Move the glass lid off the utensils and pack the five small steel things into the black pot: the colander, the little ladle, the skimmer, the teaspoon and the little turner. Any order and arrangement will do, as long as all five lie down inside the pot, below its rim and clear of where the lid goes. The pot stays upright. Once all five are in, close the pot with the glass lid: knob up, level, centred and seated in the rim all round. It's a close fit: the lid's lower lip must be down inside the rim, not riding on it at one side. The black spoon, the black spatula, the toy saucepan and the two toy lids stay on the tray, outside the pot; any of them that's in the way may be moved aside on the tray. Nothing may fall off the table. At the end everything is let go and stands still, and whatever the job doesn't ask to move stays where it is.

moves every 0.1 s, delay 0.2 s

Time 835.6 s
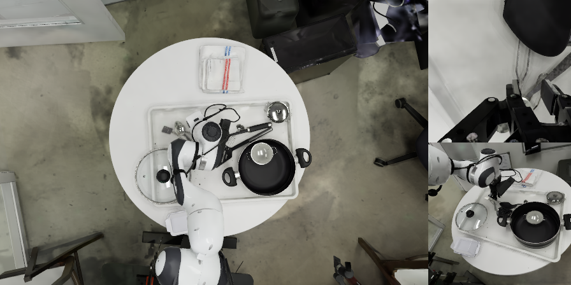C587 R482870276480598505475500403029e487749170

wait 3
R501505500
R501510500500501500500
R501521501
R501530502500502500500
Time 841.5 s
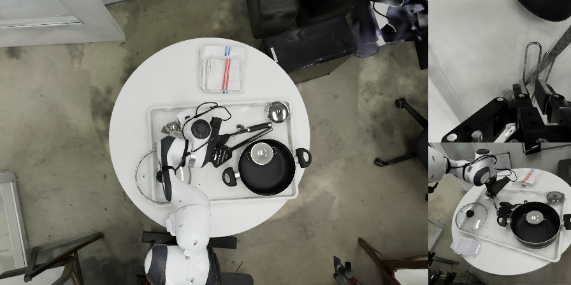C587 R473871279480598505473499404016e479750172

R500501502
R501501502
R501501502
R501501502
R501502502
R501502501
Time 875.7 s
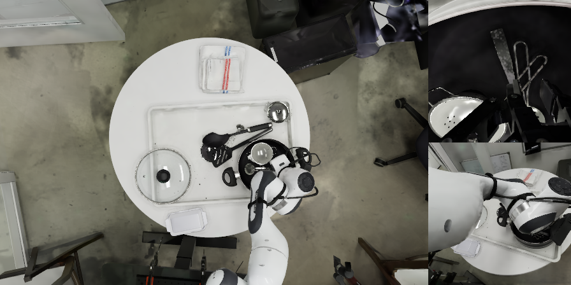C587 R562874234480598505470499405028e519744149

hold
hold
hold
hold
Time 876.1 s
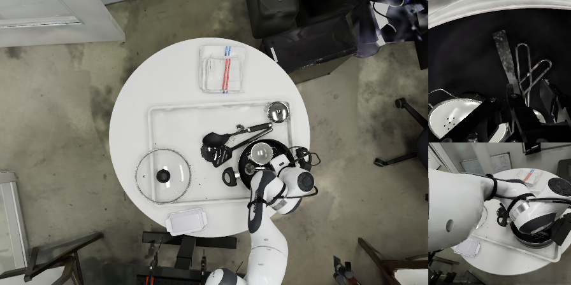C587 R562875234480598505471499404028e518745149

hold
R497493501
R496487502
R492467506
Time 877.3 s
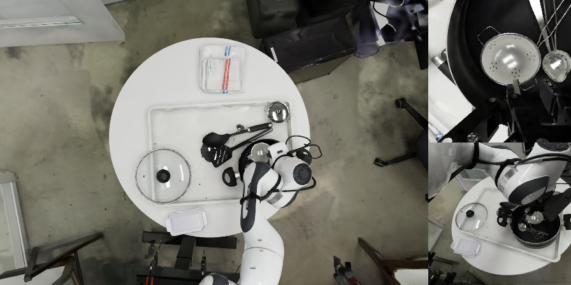C587 R554851251483597515452505412028e513729152

R464491509499555499500
R463492512500556499500
R462492515500556499500
R463495515500556499500
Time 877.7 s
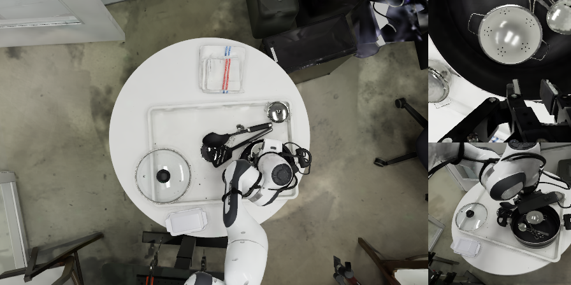C587 R545849258493597523415506448028e504722157

R466497515501556499500
R470502513501556499500
R474508512502556499500
R479516511502555499500
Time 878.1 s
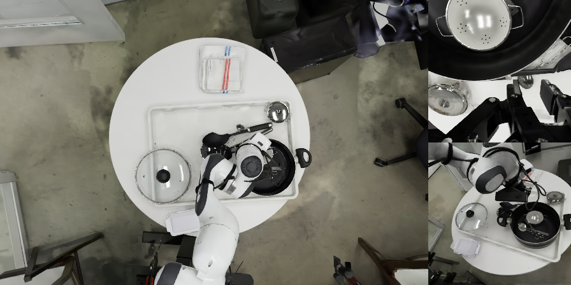C587 R535848266508597524400508500028e488721165

R484523512503554499500
R488530511502554499500
R491535510501554499500
R495537508501551499500
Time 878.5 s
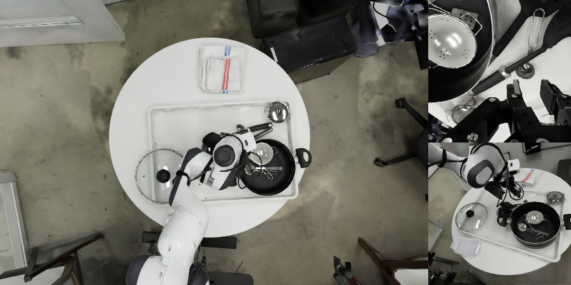C587 R526850271521596520414508551028e470726171

R497538507501547498500
R501536503500540499500
R504533500500535499500
R507527498500527499500
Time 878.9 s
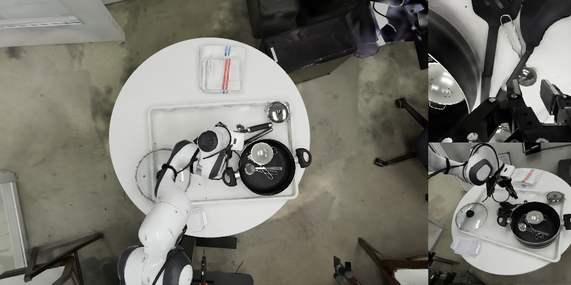C587 R522858275529595511447507584028e461739174

R509521496499521500500
R509515494498514500500
R509510492498510501500
R510507491498508501500
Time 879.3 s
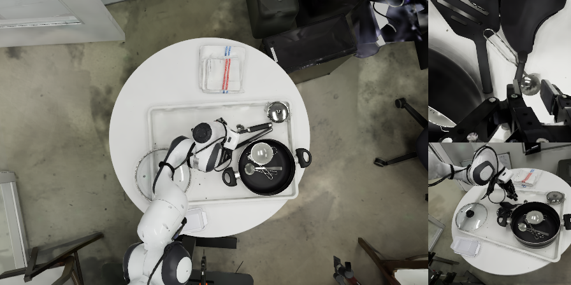C587 R521864277532595506467506594028e461750174

R510506489498507502500
R511506488497507502500
R510505490498505501500
R506504494499503501500
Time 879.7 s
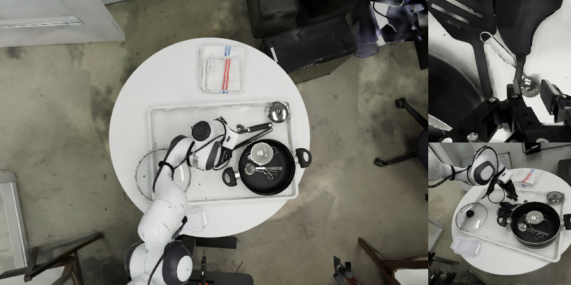C587 R521865277532595504470506595028e461752174

R502503497
R497502499
R496501500
R497500500
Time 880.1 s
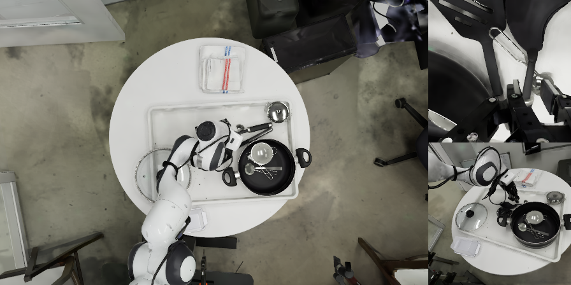C587 R524866275532595502474507596028e463753174

hold
hold
R501498499
hold
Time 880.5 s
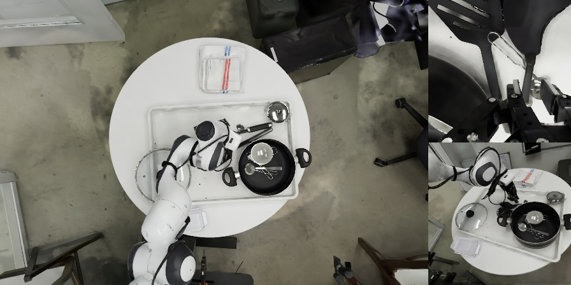C587 R523866275531595502474507596028e463753174

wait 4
R500504501
R500509502
R500518503
R501525505500499500500
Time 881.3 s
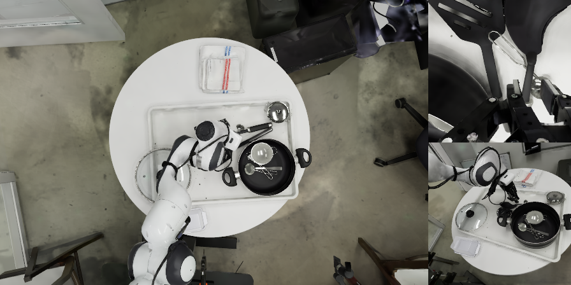C587 R523866275532595501474507596028e463754174

R501529505
R501531505
R500527505
R499522505
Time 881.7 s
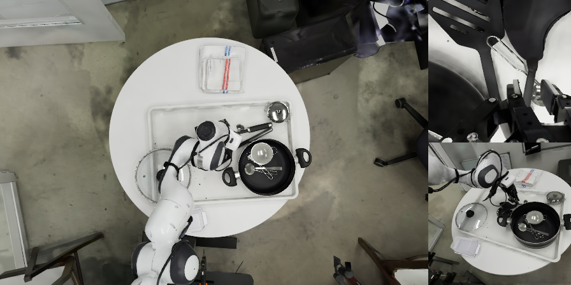C587 R523871275531595501474507596028e466757173

R498515505
R498510504
R498507503
R498506502
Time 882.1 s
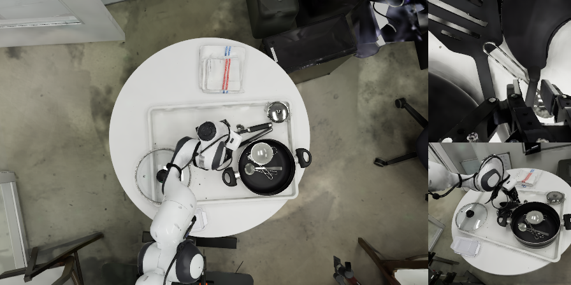C587 R524875275531595502474507596028e468763172

R498506501
R497506501
R498506501
R499505501
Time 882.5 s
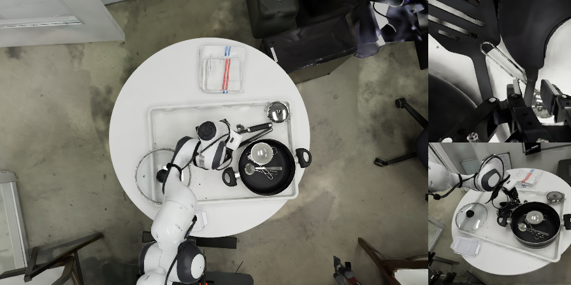C587 R523876276531595502474507596028e469765172

R501502500
R502500500e503498500
R502498500
R500498501
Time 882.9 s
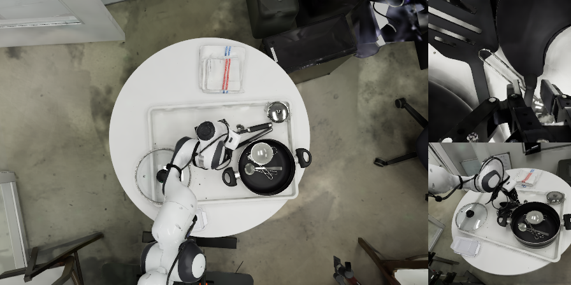C587 R523878276531595502473507596028e470767171

R498498501
R497498501
R497498500
R498498500
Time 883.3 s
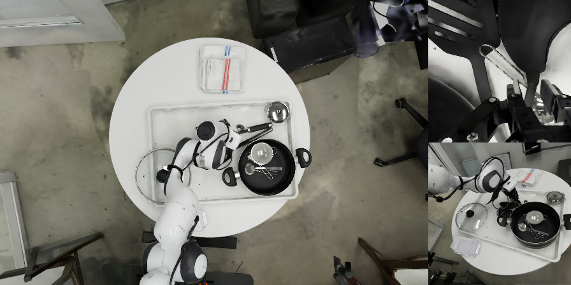C587 R524877276532595502473508596028e471767171

R499498499
hold
R501500498
R501501497
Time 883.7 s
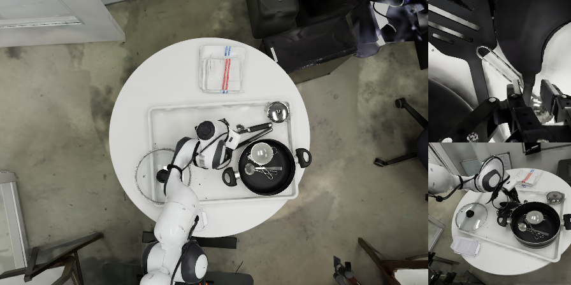C587 R523877277531595502473507596028e471767171

R501501498
hold
hold
hold
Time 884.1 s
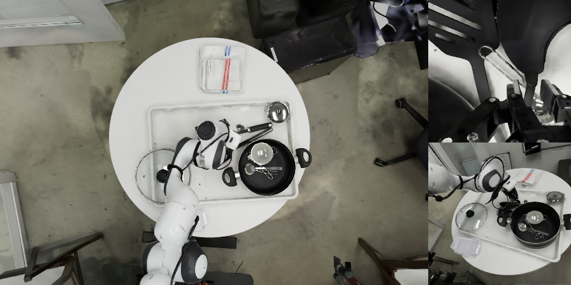C587 R523877276531595501473507596028e471766171

hold
hold
R499500500500499500473
R499500500500499500473
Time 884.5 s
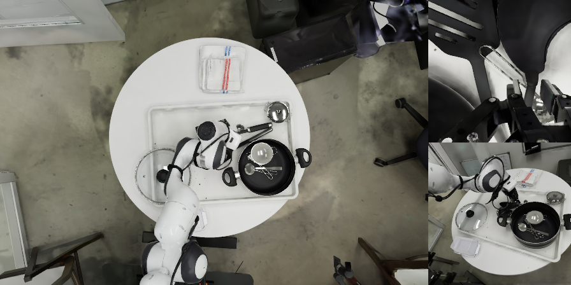C587 R523877276531595502473507596028e471766171

R500500500500499500475
R500499500500499500485
R500500500500499500488
R500500500500499500488
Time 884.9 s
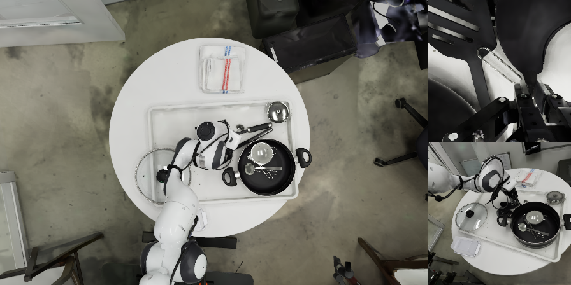C587 R523877276531595502473507596012e470766171

R500495500499499500488
R500490500
R499477500
R498465500e491456508
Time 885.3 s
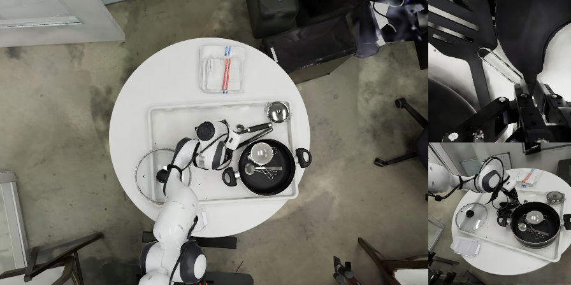C587 R523877276532595502473507596012e470764171

R485463501e484451509
R472465501500500501490
R447477503500499501490
R429489504500498500490
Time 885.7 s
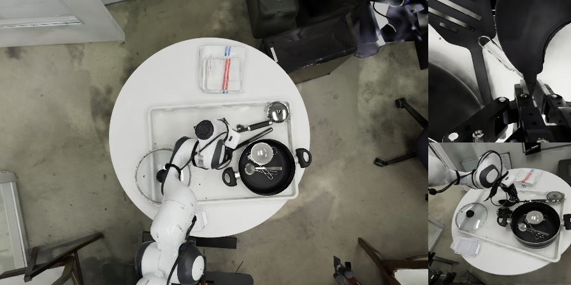C587 R522869277532595503471507595012e467757173

R415498505500498499490
R411502506500498499490
R415502508501499499490
R421501509501499499490
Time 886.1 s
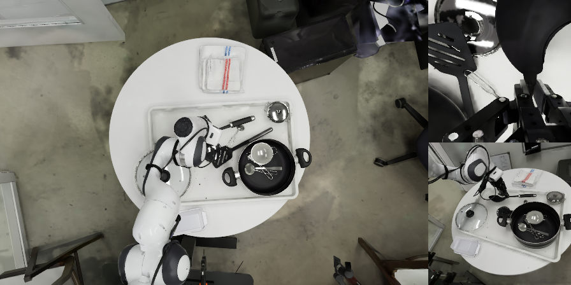C587 R499866280530595504466507594012e457749174

R438507509
R451514508500501498490
R474523508
R490530509501502498490
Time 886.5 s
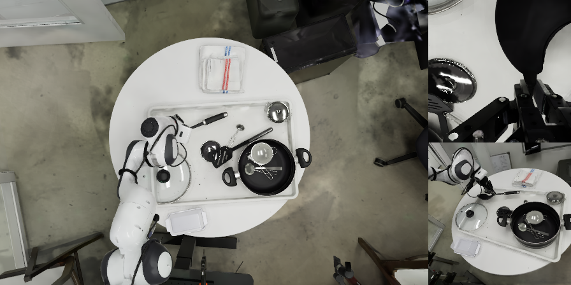C587 R472867281530595505461507592012e445750173

R503529509501503498490
R507524509502503499490
R508515510502503499490
R507507510502503499490e519527498
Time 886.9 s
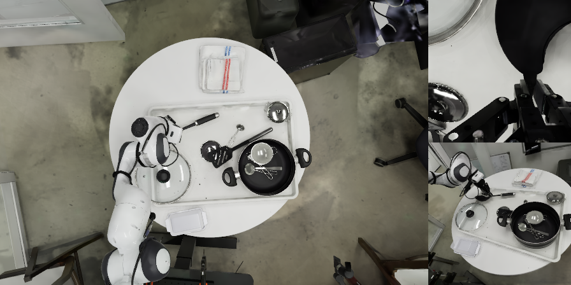C587 R466874281530595505460508591012e444756172

R505503510502503499490
R504501508501504500490
R505501507501504500515
R505502506501504500515
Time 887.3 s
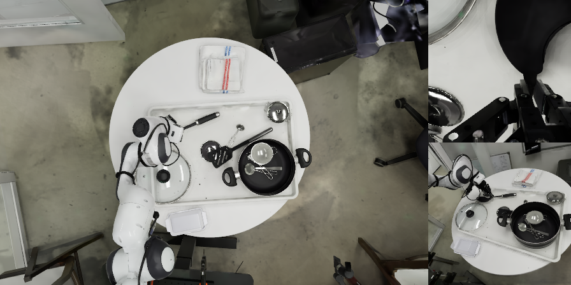C587 R466876282531595505459508591012e447760172

R503501508502503500515
R497497512503501500507
R491492515504499500500
R488487516504498501500
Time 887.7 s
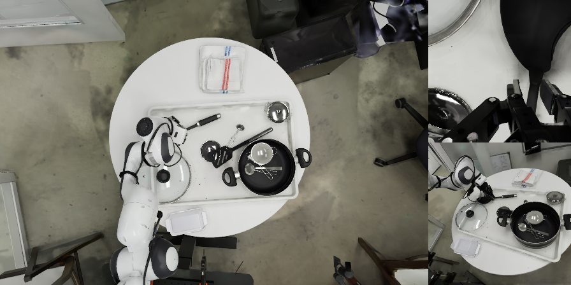C587 R470879280532595502464510593028e449763172

R489487512503499501500
R494490507
R498495502
R500498498
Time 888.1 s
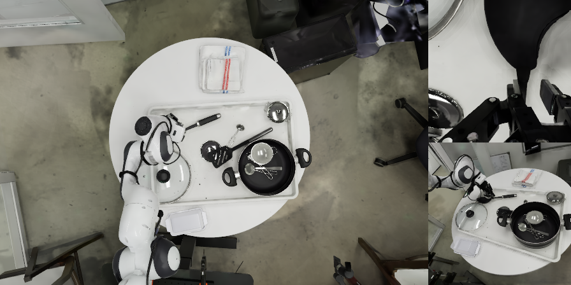C587 R468877284531595505463507593028e450765171

R501500497
R501500497
R501500497
R501500497
R501500497
R500499498
R500498499
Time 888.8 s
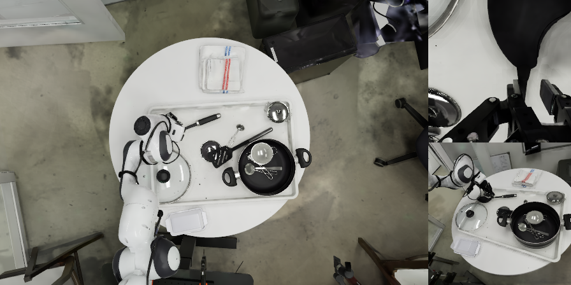C587 R468877284531595506463507593028e450765171

R499498500
R499498500
hold
hold
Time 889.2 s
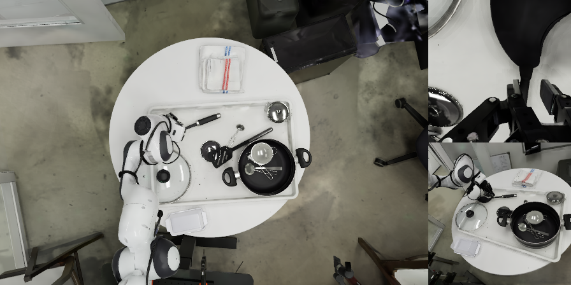C587 R468876284531595505463507593028e450764171

hold
hold
hold
hold
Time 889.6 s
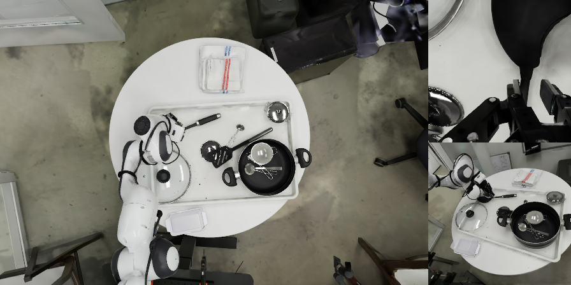C587 R468876283531595505463507593028e449763172

R500494501
R500488501
R504475500
R507464498
R524468492499494500500
R538476486498488501500
R559490478497483502500
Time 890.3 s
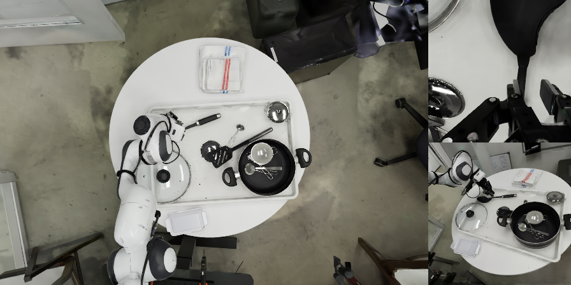C587 R469870285531595506463506593028e448757173

R573500472496481503500
R581506470496479504500
R581507471497478505500
R573505475497479505500
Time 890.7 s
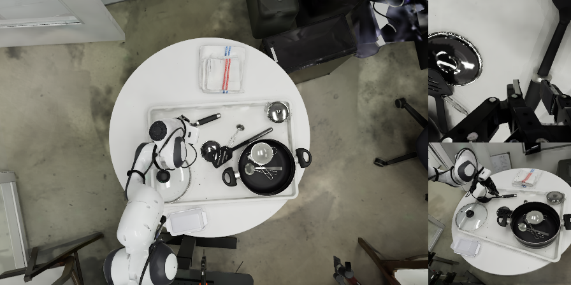C587 R486867280530595509451508587028e451745174

R565503479498479504500
R551500485498482503500
R541499490499484503500
R527499495500488502500
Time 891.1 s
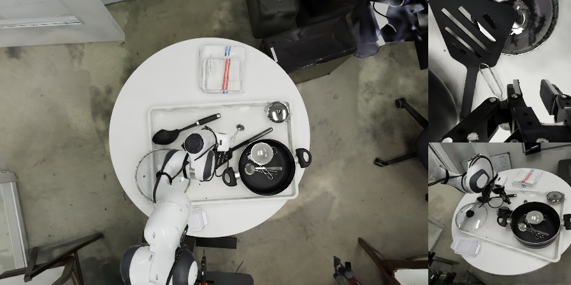C587 R510870272525596511436508576028e464741174

R518499499500490502500
R509498501501493501500
R504498503501495501500
R502498504501496500500
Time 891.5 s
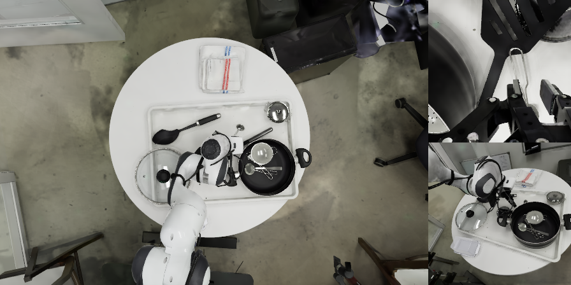C587 R519870268522597512428508569028e472739173

R503498503501497500500
R504498503
R505498503
R505498502
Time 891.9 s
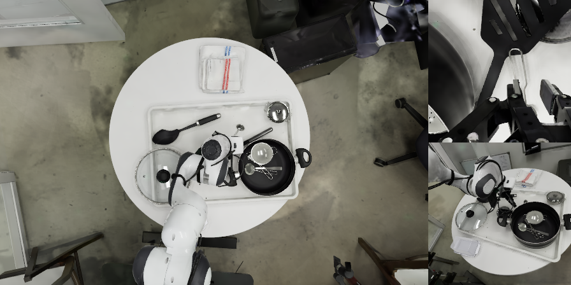C587 R519870269521597512427507568028e473739173

R504498502
R502499501
hold
hold
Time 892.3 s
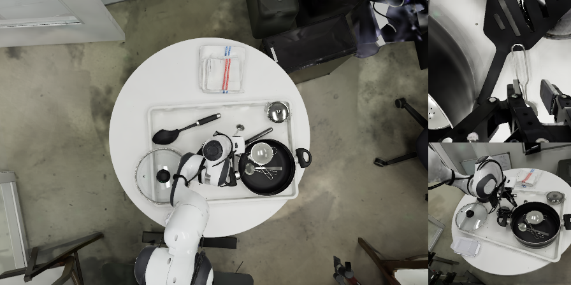C587 R520870269521597513426507567028e474739173

hold
hold
hold
hold
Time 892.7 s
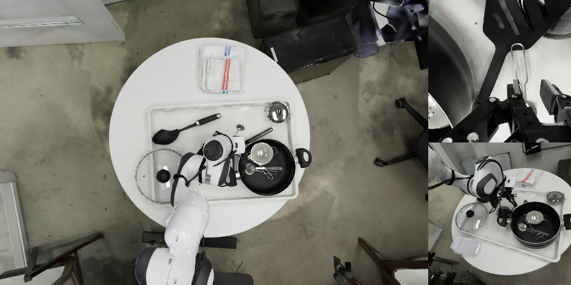C587 R520870269521597514426507567028e474738173

R501503500501502499500
R502505500503503497500
R504512499507508494500
R506519497511512491500
R506525496511513491500
R503529497511512492500
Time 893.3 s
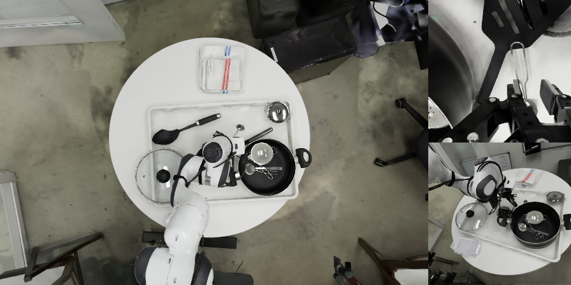C587 R521870269523596517427506569028e473739173

R502525500508509494500
R503519503505506496500
R504512505503504497500
R504507507503504498500
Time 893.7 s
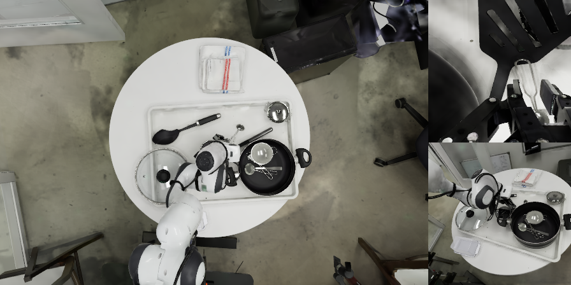C587 R521878267531593522434504575028e468744174

R504505509503503498500
R503506509503503499500
R502507509502503499500
R502508509502503499500
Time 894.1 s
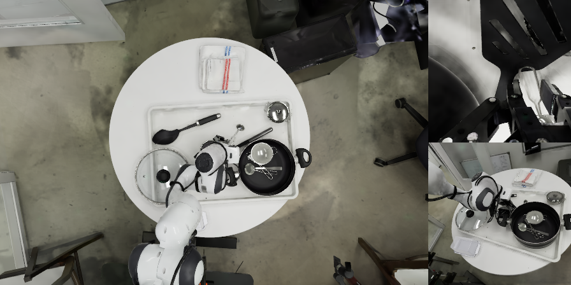C587 R521879266532592522434504575028e468746174

R502507508502503499500
R502506508502503499500
R503505507502503499500
R503505507502503499500
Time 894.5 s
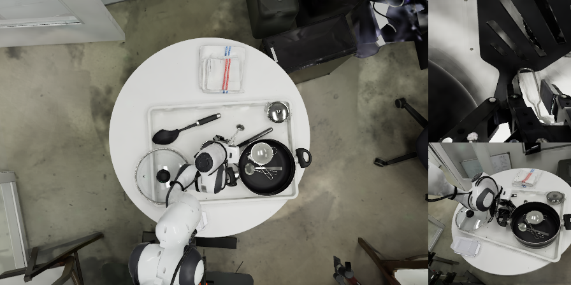C587 R521880267532592522434504575028e468747174

R503505507502503499500
R502505506
R500506504
R498506502
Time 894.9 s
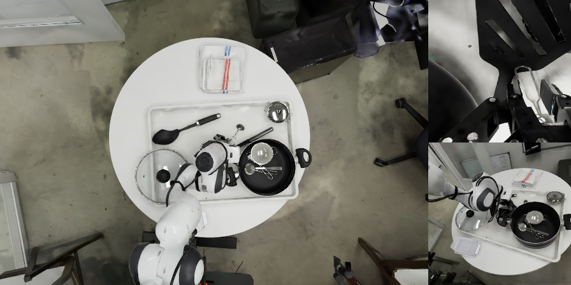C587 R522880268532592523436503576028e467748174

R498506499
R499504498
R500500500500500500500
hold
